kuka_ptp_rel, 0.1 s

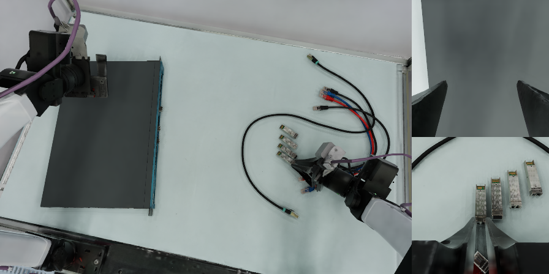R joints -15 107 41 6 -65 -56, 350 -252 25, 44 82 -38, 88 -48 0, 13. L joints -1 99 75 -29 -13 -4, 425 340 137, 60 21 -78, 19 -97 -12, 88. Camera 155 -39 752, 29 7 -95, 20 -98 -1

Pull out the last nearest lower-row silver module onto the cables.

R: PTP_REL {A1 0.07, A2 -0.12, A3 0.04, A4 -0.21, A5 0.19, A6 -0.09}
R: GRIP(0.0)
